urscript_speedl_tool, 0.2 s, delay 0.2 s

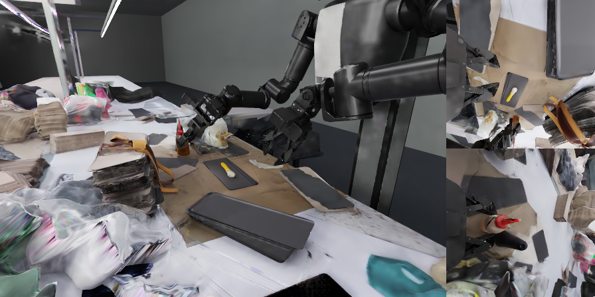R -189 365 1138, -59 75 31, 46 0 89, 49. L 152 298 785, -37 85 38, -59 -53 61, 42. Camera 411, 0 32 95, 100 0 0

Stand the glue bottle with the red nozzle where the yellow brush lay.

speedl(in_tool([0.033, -0.002, -0.071, 0.01, 0.01, 0.00]), a=5) # right
rq_move(150) # right
speedl(in_tool([0.000, 0.000, 0.000, 0.00, 0.00, 0.00]), a=5) # left
rq_move(138) # left
